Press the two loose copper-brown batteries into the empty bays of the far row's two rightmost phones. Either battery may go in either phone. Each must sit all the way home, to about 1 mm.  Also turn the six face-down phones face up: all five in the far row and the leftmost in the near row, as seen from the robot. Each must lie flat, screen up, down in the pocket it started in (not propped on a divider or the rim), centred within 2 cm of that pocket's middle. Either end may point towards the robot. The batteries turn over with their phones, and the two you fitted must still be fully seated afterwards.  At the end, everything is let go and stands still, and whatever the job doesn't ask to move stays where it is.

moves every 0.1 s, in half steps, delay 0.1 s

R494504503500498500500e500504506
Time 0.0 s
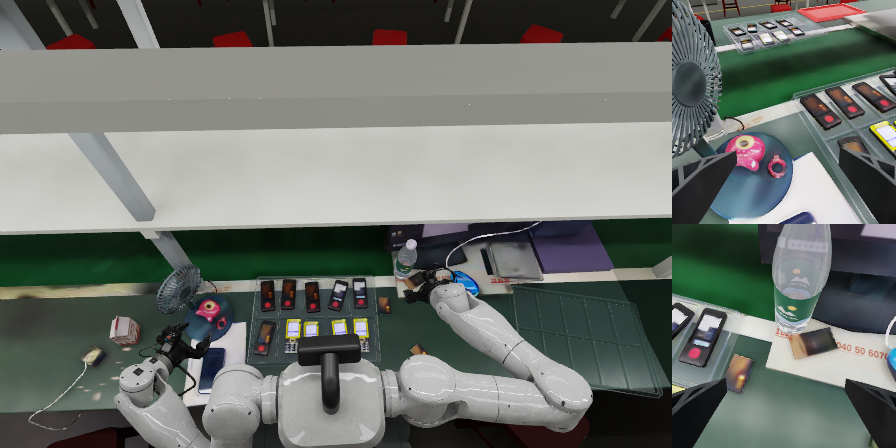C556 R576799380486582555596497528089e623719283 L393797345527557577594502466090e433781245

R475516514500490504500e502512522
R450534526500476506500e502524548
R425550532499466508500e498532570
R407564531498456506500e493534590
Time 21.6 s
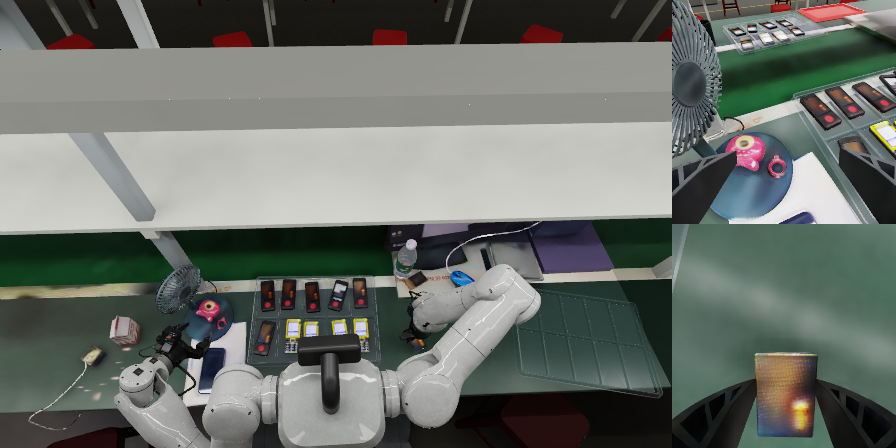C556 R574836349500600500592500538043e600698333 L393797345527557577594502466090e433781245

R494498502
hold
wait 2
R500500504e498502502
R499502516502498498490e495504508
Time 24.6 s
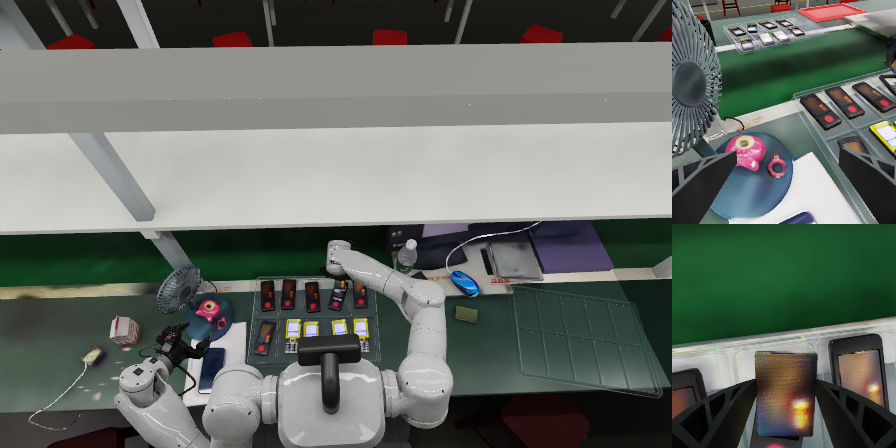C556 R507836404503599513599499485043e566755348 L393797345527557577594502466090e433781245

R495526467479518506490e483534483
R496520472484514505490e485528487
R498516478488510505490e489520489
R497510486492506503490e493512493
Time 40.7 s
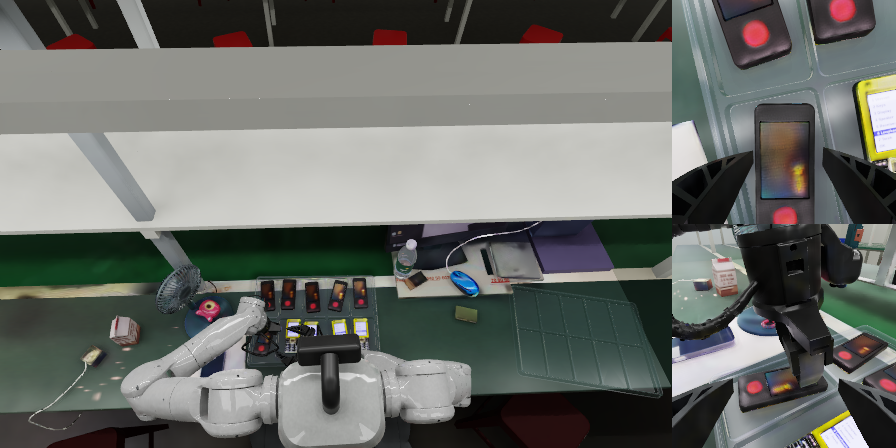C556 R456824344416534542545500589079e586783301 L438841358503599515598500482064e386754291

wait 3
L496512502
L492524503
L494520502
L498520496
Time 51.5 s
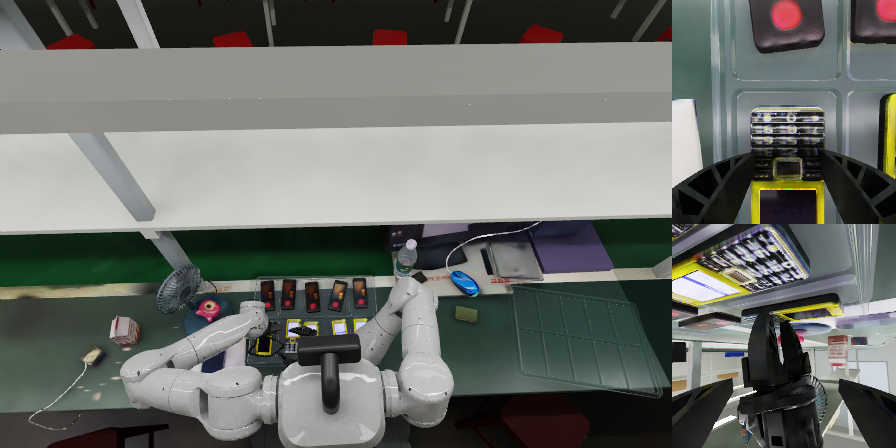C556 R457824344416534543454498411079e559751351 L437846358499599516600501502055e385749297

L500508500500500502514
L500504502500500502507
hold
hold
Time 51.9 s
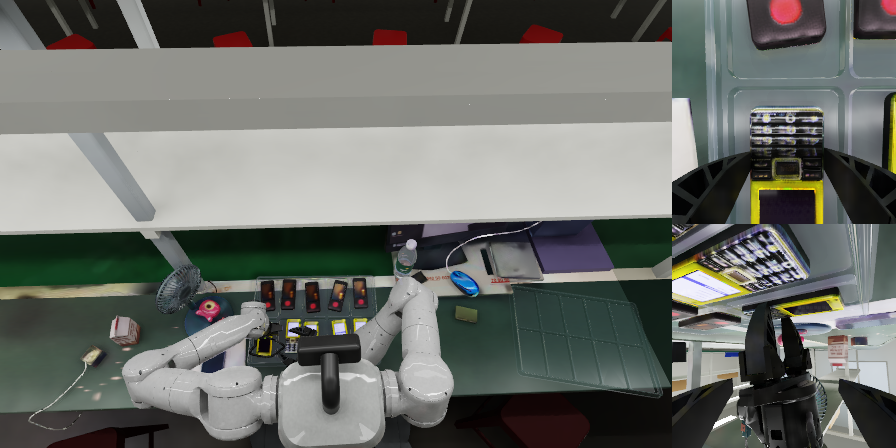C556 R457824344416534543454498411079e559751351 L437847357498599516600501502062e385750298

hold
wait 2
L500488500
L500476500
L500468502
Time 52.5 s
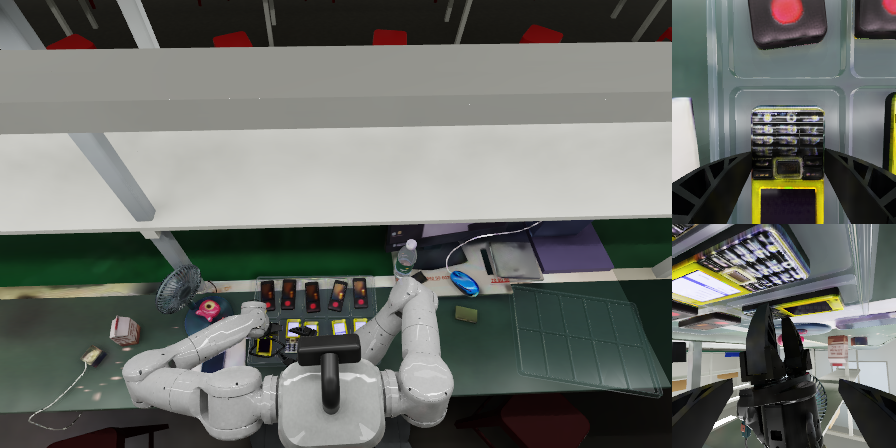C556 R457824344416534542454498411079e559751351 L437846357498599515600502502062e385749298

L498468504
L500468502
L500470502
L500482502
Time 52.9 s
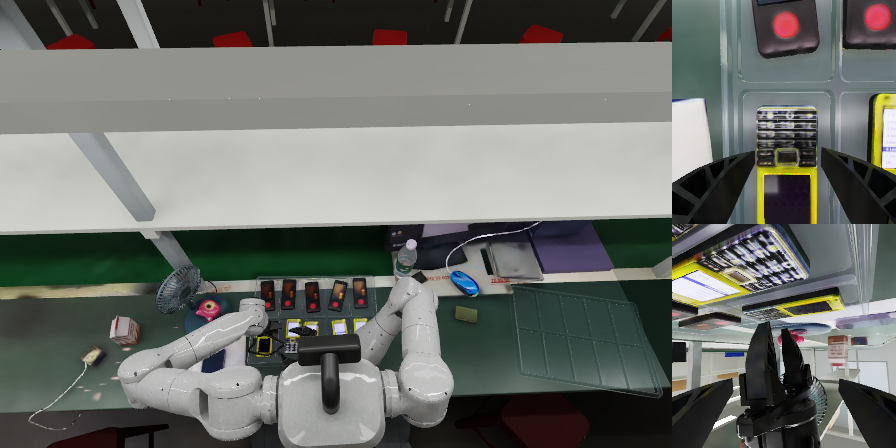C556 R457824344416534542454498411079e559751351 L437840357498599515600502502062e384747297

L500492502
hold
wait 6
L497502510e502502502
L493506538502496500500e509510517
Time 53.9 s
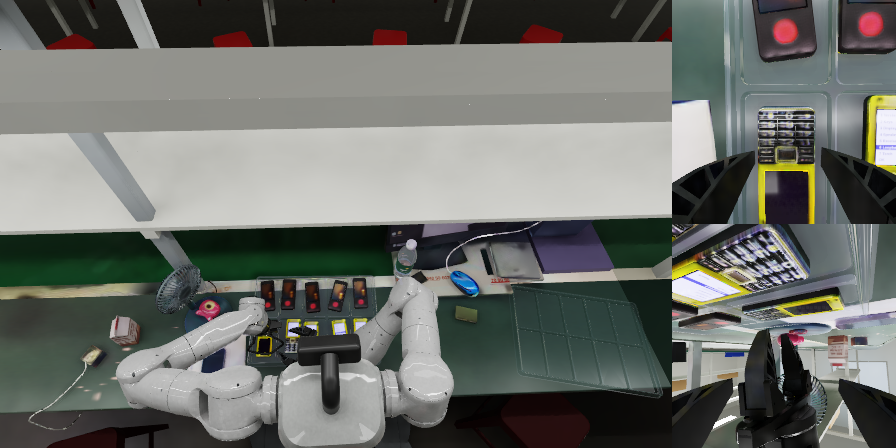C556 R457824344416534542454498411079e559751351 L437839358498599516600502502062e384747299

L490512573502492500500e521522536
L492512600502492500500e532532553
L497508614502490498500e541532564
L503504613500488496500e545528566
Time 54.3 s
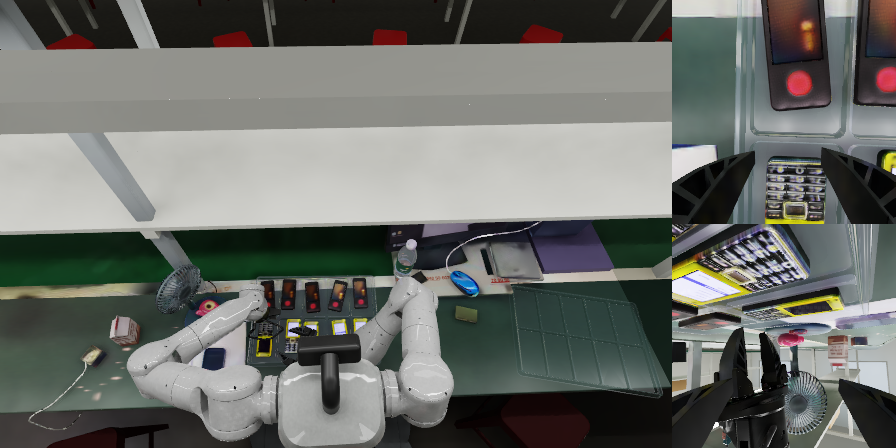C556 R457824344416534542454498411079e559751351 L434841375497599516600502508062e389751306

L506500603500490496500e545522564
L509496583500492498500e540514553
L510494551e527508534
L508496523e513504515
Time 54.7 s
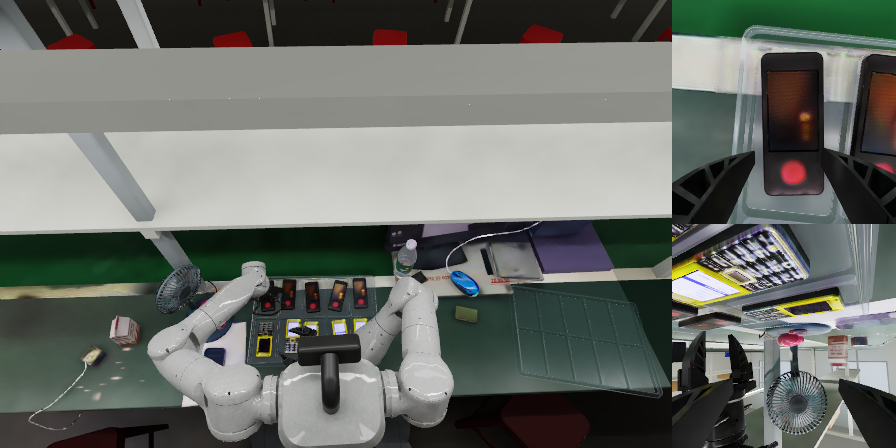C556 R457824344416534542454498411079e559751351 L435841391497599516599501513062e395755315

L503500506
hold
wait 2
R486498521502504500500e504510494
R462496573504516500500e514534481
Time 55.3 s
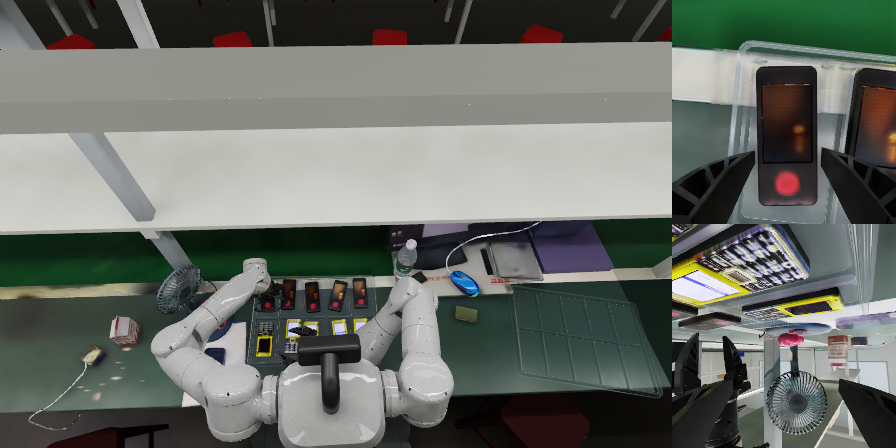C556 R456824345416534543454499411079e559753350 L435841392497599516599501513062e397755317

R456498623502528500500e521550470
R474500616500528500500e518544473
R495500562500516500500e509522487
R499502514
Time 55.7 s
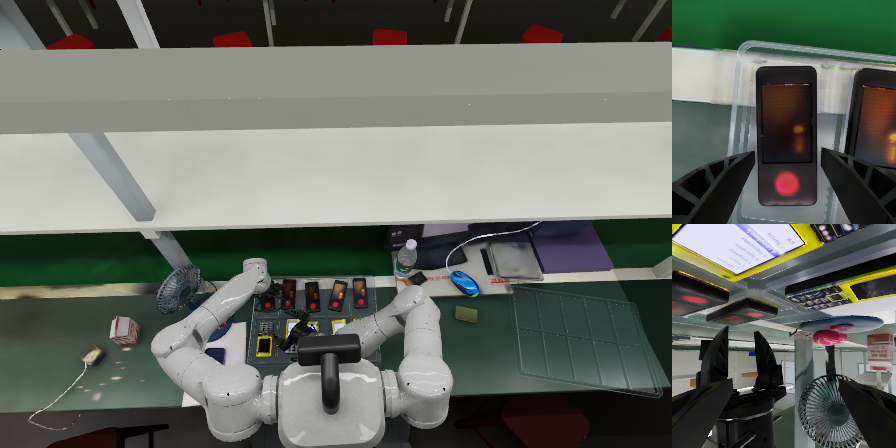C556 R450824364424534555441500419079e562759347 L435841392497599516599501513062e397755317

hold
hold
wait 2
L502512502
L504524504
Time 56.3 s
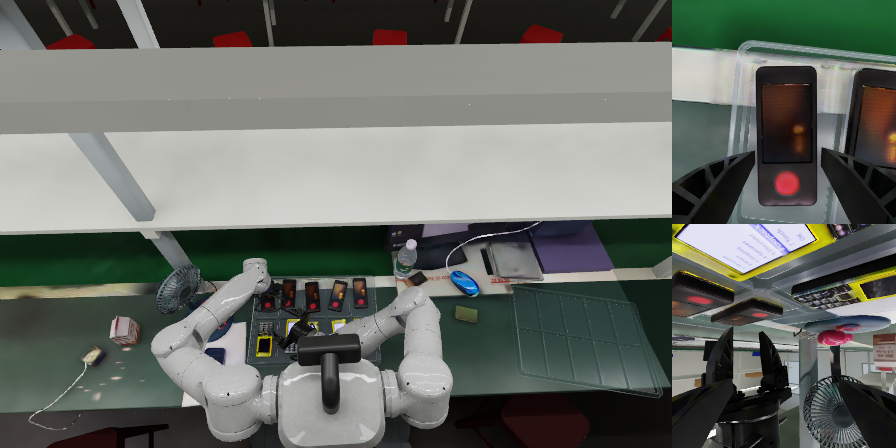C556 R450825364424534556441500419079e562759347 L435841392497599516599500513062e397755317

L502520500
L500522496
L500526498
L500526496
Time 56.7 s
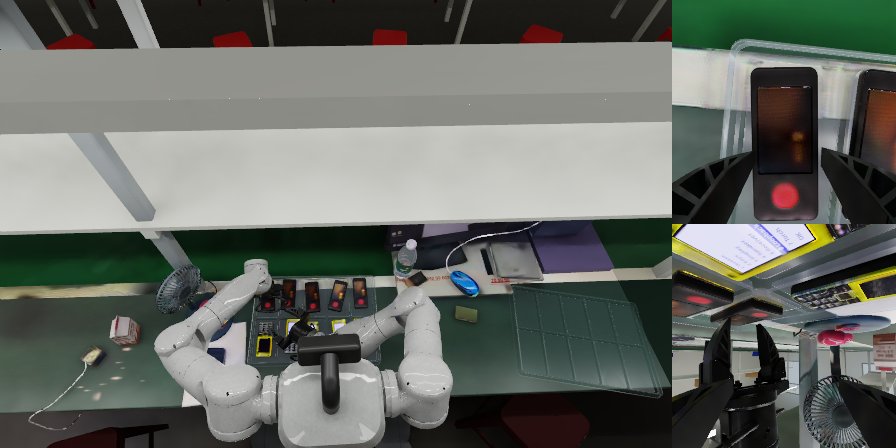C556 R450825364424534556441500419079e562759346 L436845393497599516599500513062e398756318

L500518496e502496506
L500510498500498500482e498492506
L496502502500500500482
L496500502500500500489
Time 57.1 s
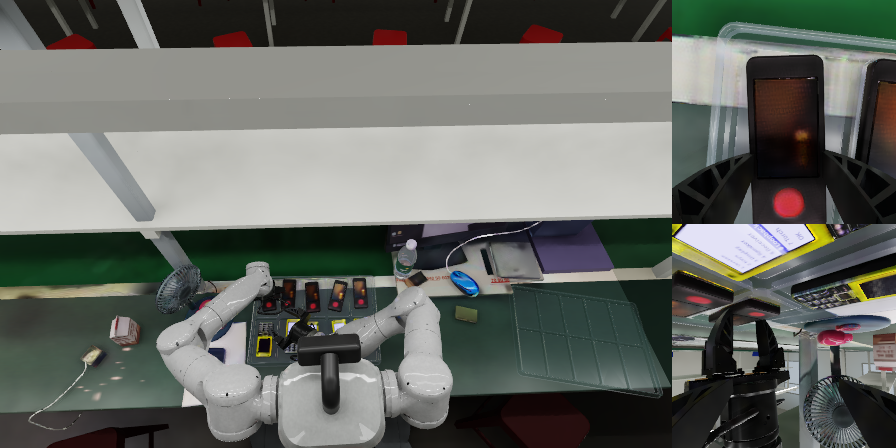C556 R450825364424534556441500419079e562759346 L436848392498599515599500513055e399756318

L496500502500500500489
L496500502500498500489
L496488498
L498476496
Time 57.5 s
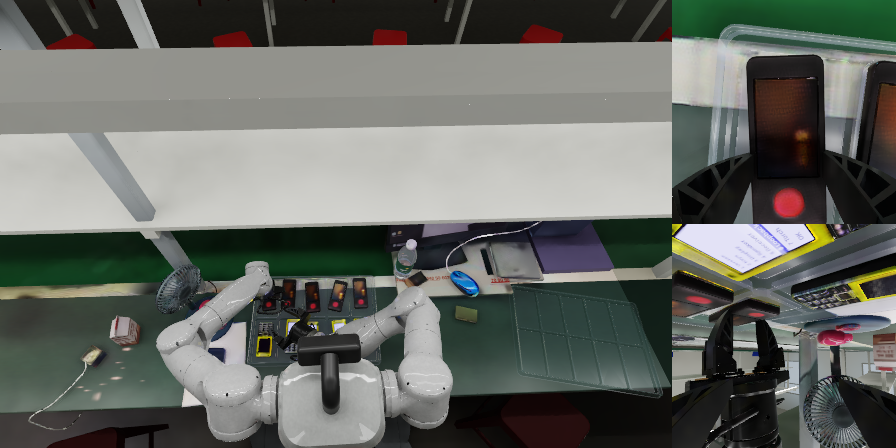C556 R450825364424534556441500419079e562759346 L436848392498599515599500514055e398756318

L503470492500496498490
L505472488500494498490
L503476484496486498490
L505480484492480495490
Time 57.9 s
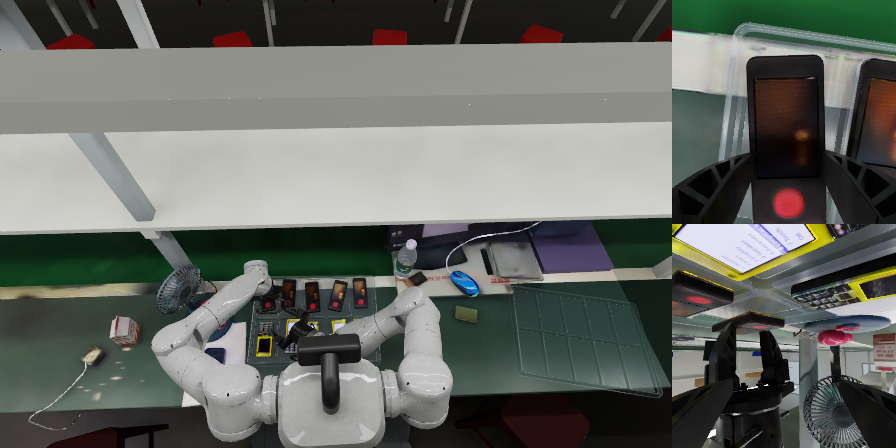C556 R450825364424534556441500419079e562759346 L436843389498599513598500520055e396754317

L507482485493478493490
L507482485493480493490
L506484480492480495490
L506486480492478495490
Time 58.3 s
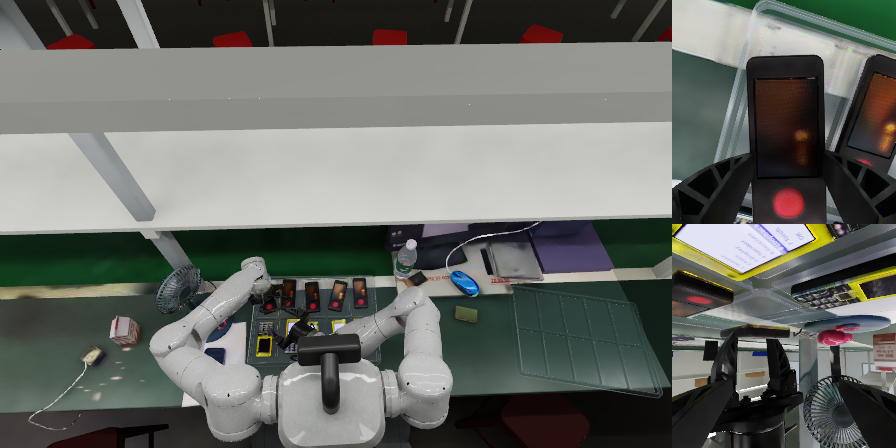C556 R450825364424534556441500419079e562759346 L437839385500600507594498535055e396753317

L506486478493478493490e490484499
L506488476493478493490e488480499
L504486480492480495490
L504486480492480495490
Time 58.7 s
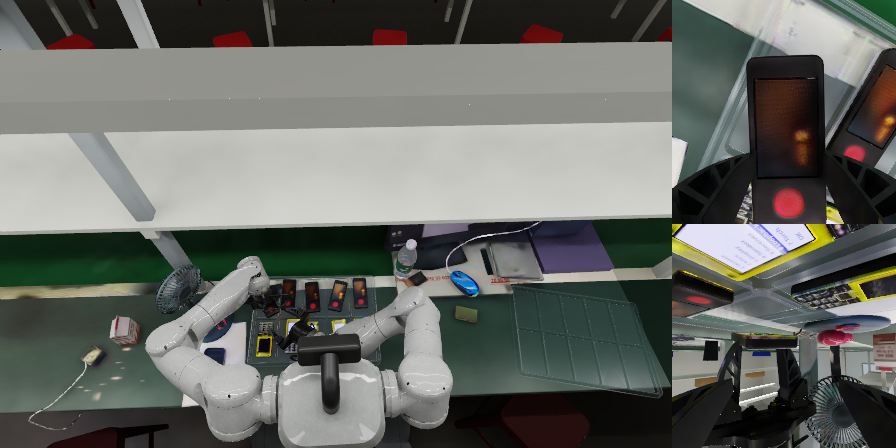C556 R450825364424534556441500419079e562759346 L439837380504600501587496550055e394751316

L506486480492478495490
L506488478492478495490
L505494486494488498490e492484501
L503494486494490498490e492482503
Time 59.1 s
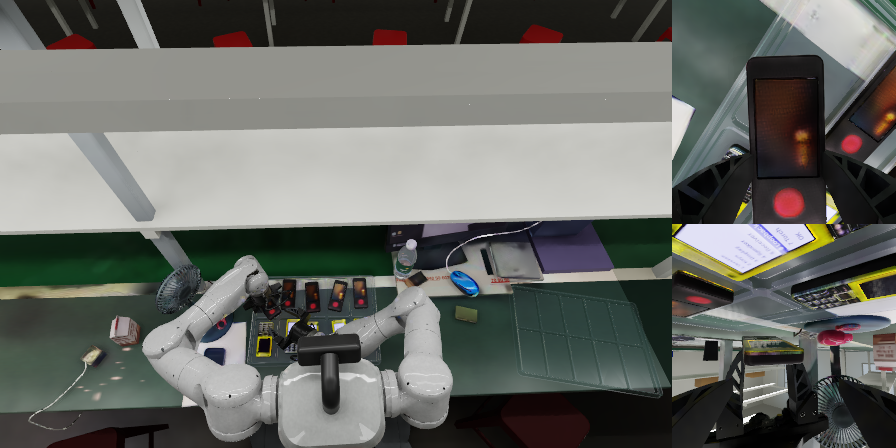C556 R450825364424534556441500419079e562759346 L440835376507600496579497561055e393750316

L503488488496486498490
L501490490496486498490
L505490484494484496490
L506490480492480495490
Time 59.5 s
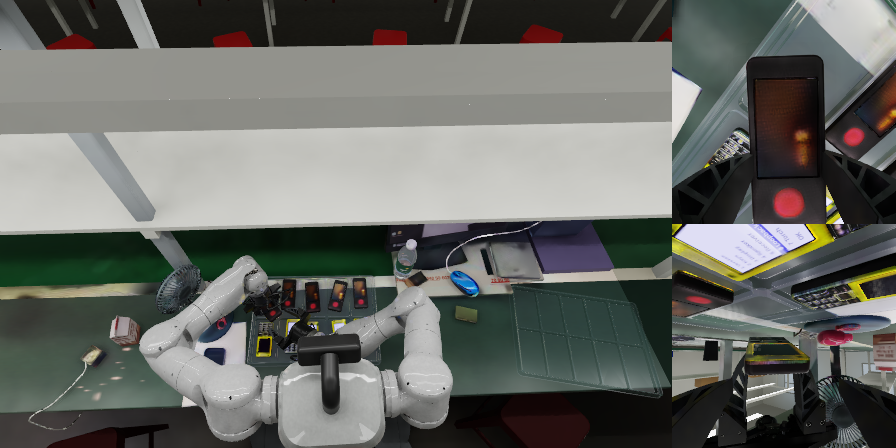C556 R450825364424534556441500419079e562759346 L441833374510599493572498569055e392748315

L508486477492478495490
L510484477493478493490
L510482479492484495490
L507480483494488498490
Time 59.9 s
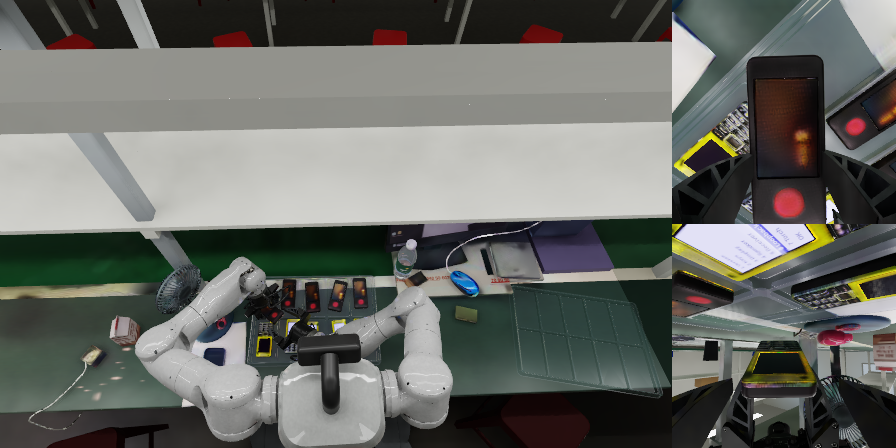C556 R450825364424534556441500419079e562759346 L442830370514598489561500579055e390747313

L507486491498494498490
L500494498
hold
hold
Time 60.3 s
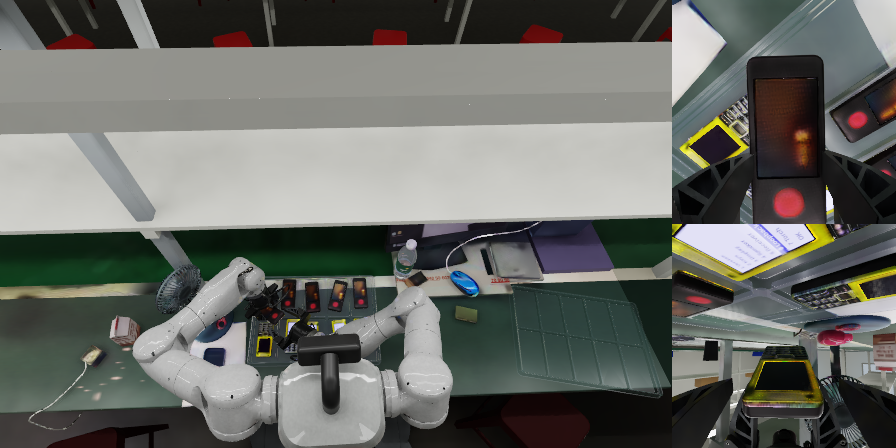C556 R450825364424534556441500419079e562759347 L443828369515598489559500581055e390747313

hold
R500498502500498502479
R500498504500494502479
R502498506500496502473
R502500504500500500483
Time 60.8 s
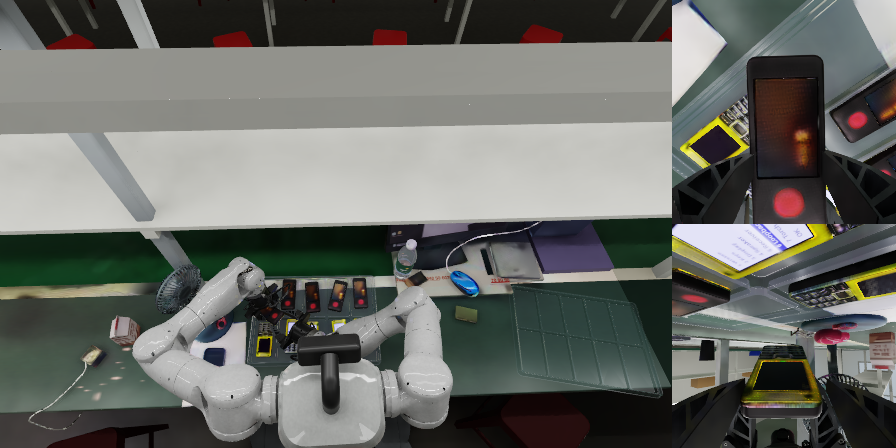C556 R450824365423533554443499418055e562759347 L443828369515598489559500581055e389747312

R500500500500500500490
R500500500500500500490
R500500498500500500490
R500500500498500502490 L502500500500500500515
R500500500496502504490 L502500500500500500515
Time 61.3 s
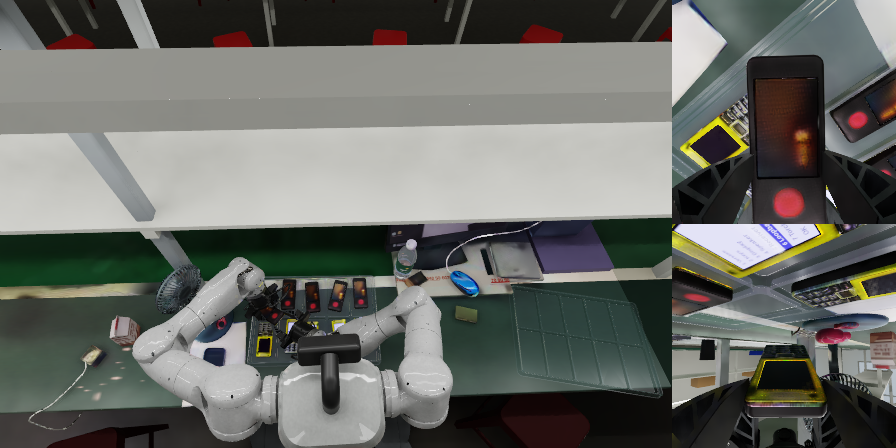C556 R450824364423533554443499418055e563760346 L443828369515598489559500581057e389747312

R500500500468514523490 L500500500500500500512
R502500500440526541490
R504498502425534552490
R502496504419538558490
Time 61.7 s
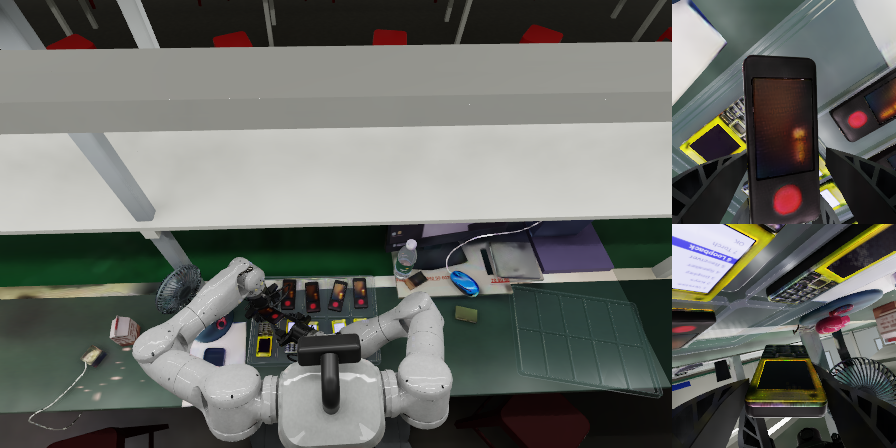C556 R450825364423534553437456436055e567765341 L443828369515598489559500581069e389747312

R502496504415538561490
R502494506415538561490
R503494508415540559490
R502494504415540559490 L500500500500498502500
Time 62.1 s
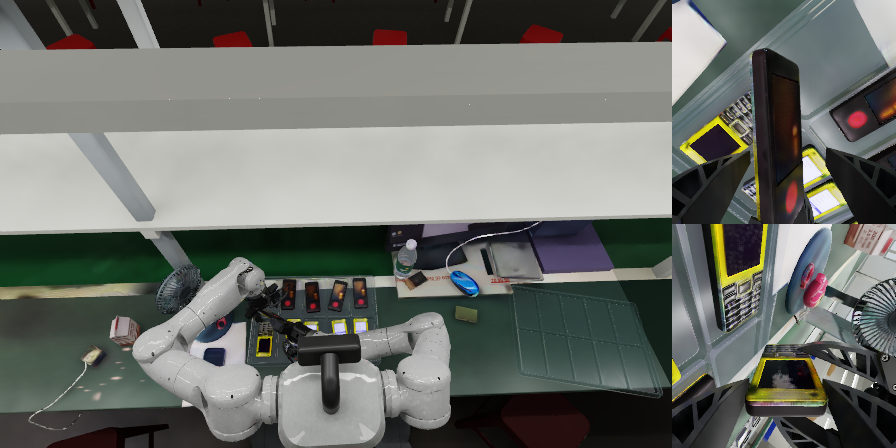C556 R450825364422534553458409497055e573775328 L443828369515598489559500581069e389747312

R504496504417540561490
R503496506417540561490
R505496506415540559490
R502492506415540561490 L500500500
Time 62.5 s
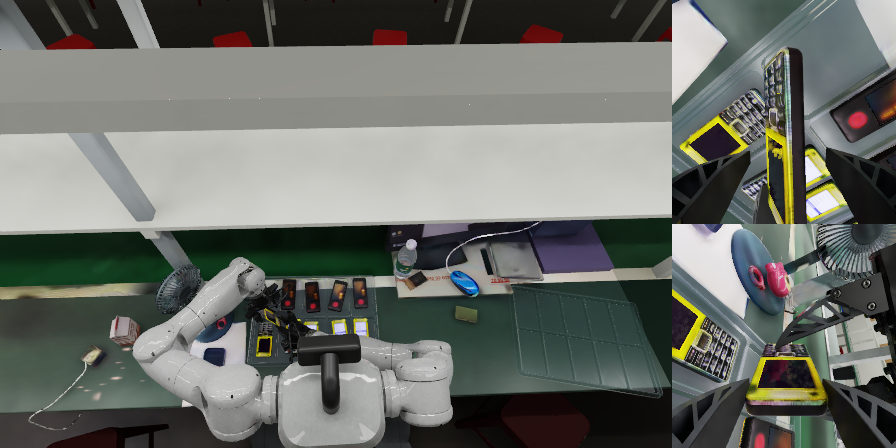C556 R450826364423535553506420560055e574784312 L443828369515598489558500581069e390747313

R500492506415540561490
R502494506415540561490 L500500500500498500500
R502492506423536556490 L500500500500498500495
R502494506430534550490 L500500500500498500495
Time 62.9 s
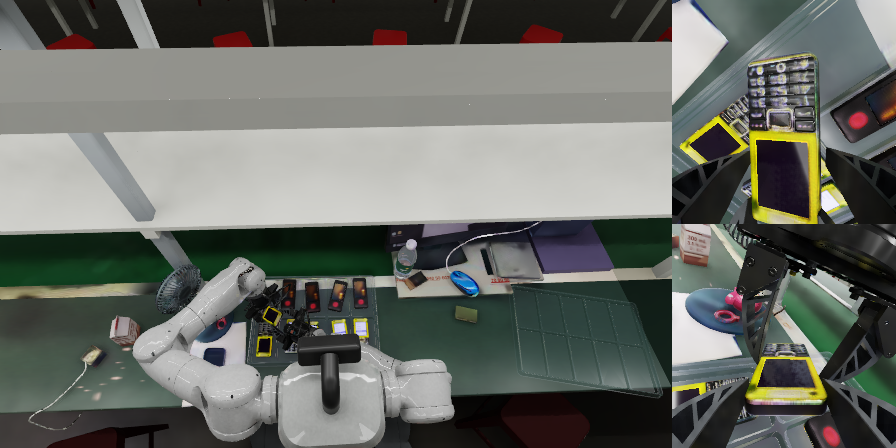C556 R450825364422534553549480585055e571790297 L443828369515598489558501582068e390747313

R500494506461520529490 L500500500500498500476
R500494504491506509490 L500500500500500500478
R500496502 L500500500500500500487
R500496502 L500500500500500500490
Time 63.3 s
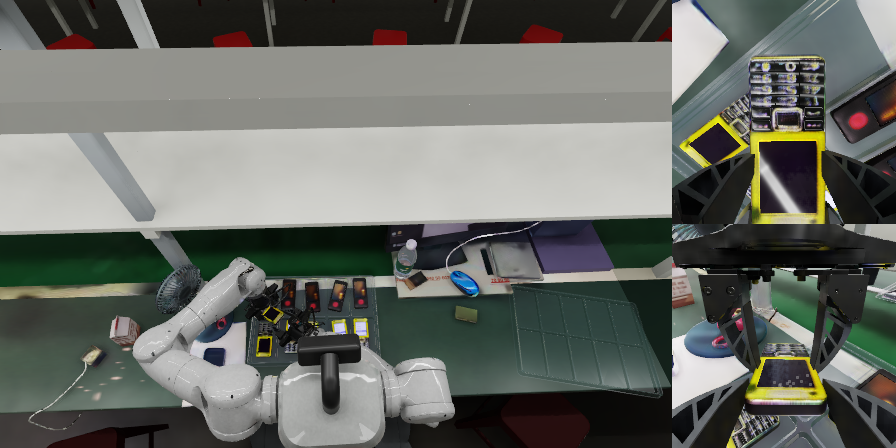C556 R450825364423534554557501582055e568791291 L443828369514598489557501582055e390747313

R500496502 L500500500500500500490
L500500500500500500490
R500496500500500500526
R502496500500500500526
R502500498500500500519
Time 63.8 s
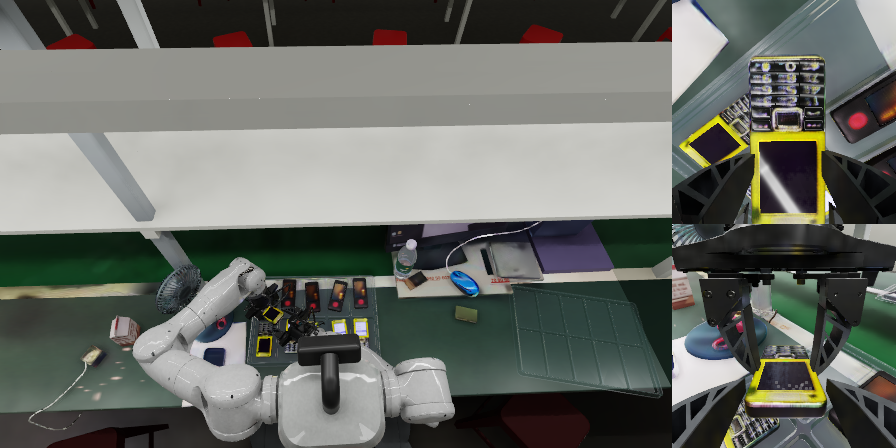C556 R450824365422533554557501582076e568791291 L443828369514598489557501582055e390747313

R502504498
R502504498
R502504498
R502504498
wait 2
L496510506502506502490
L493520511504512502490
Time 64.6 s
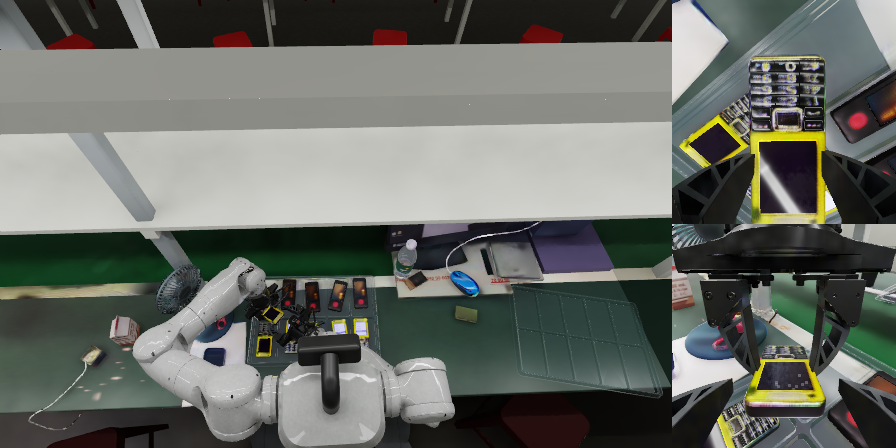C556 R450824364422533554557501582079e568791291 L443829369514598489559500581055e390747313

L491522517506520502490
L490520519508526505490
L492516521510526505490
L494512524512528505490
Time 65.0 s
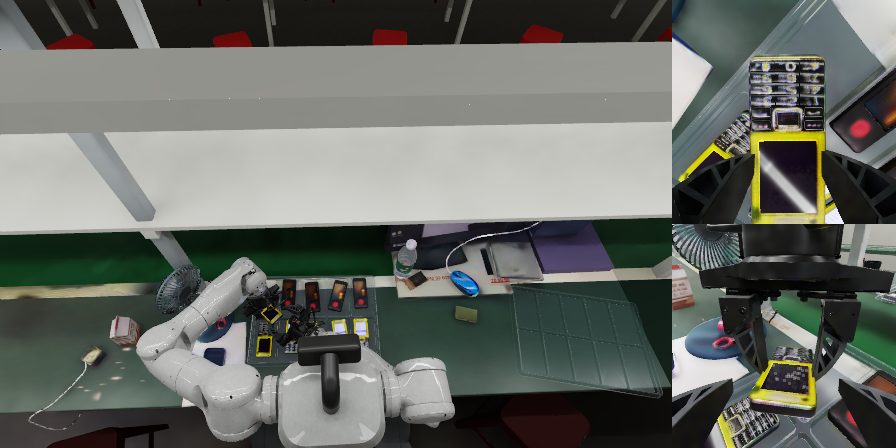C556 R450824364423533554557501582079e568791291 L441833372510599493572498569055e391748314

L492512525512528505490
L494512524510528505490
L494510524510528505490e505488516
L494510526510528505490e503486516
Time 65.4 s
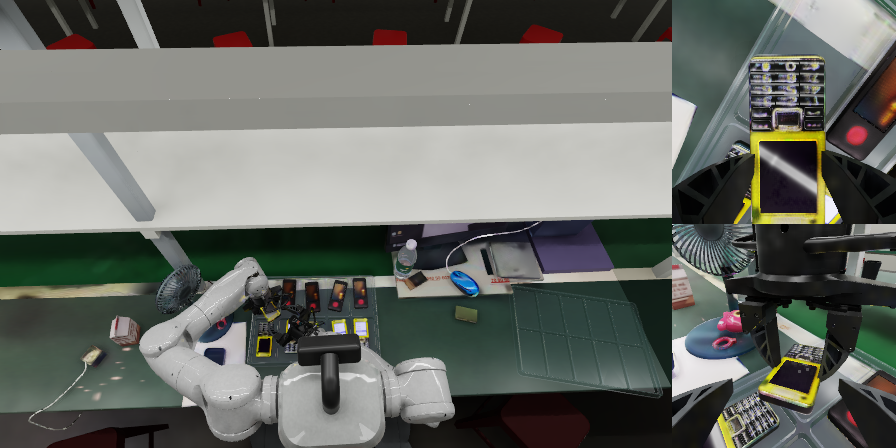C556 R450824364423533554557501582079e568791291 L440836376506600498585496552055e392748316

L490508529511528507490
L492508527511526507490
L494510524510528505490
L494512524510528505490
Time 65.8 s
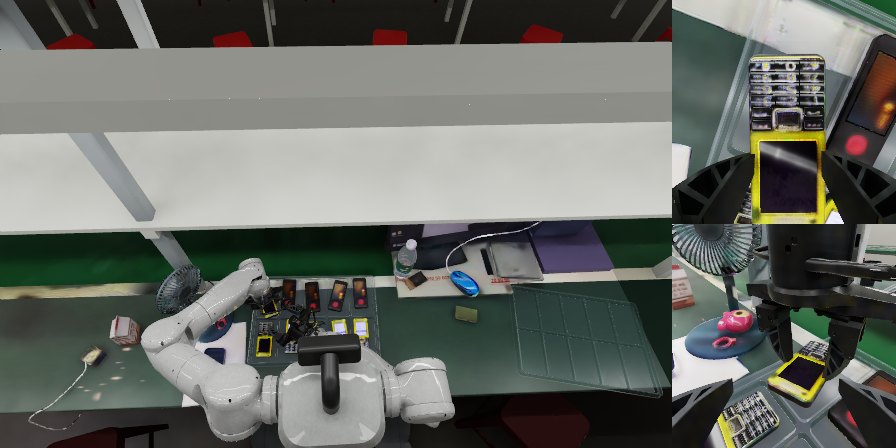C556 R450824364423533554557501582079e568791291 L439838381502600505595496532055e393747318

L494514524510526505490
L494514522510528505490
L494514522512528505490
L494516520512528505490
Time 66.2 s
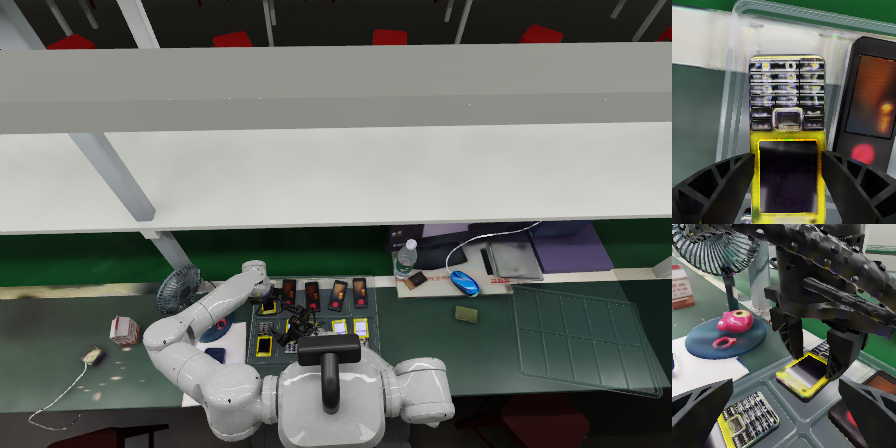C556 R450824364423533554557501582079e568791291 L438841386501599513599498512055e393747318

L495520514506520504490
L493522509502510504490
L497518510502506502490
L498516506
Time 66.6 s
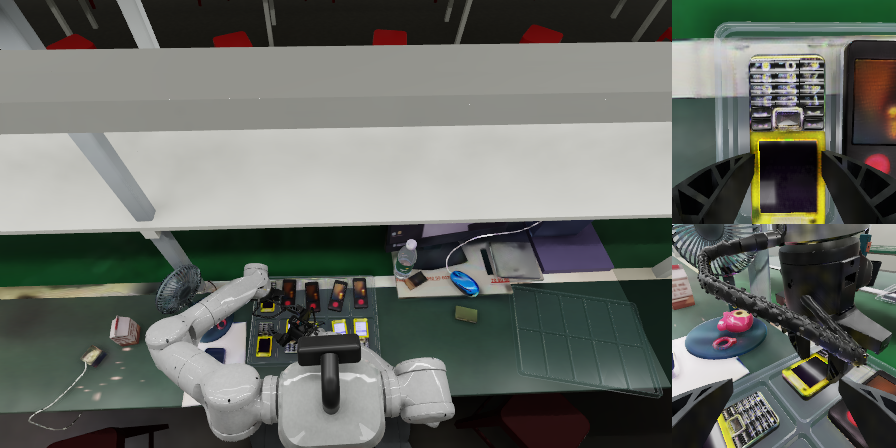C556 R450824364423533554557501582079e568791291 L437844389500599516600500501055e394748319

L498516504
L498514502
L498512502
L498512500
